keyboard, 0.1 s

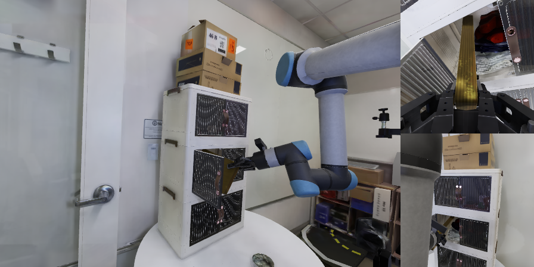R 158 170 725, -79 38 48, 61 44 65, 25. Camera 623, 0 3 100, 100 -5 0

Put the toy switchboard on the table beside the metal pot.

> d4 s4 x25
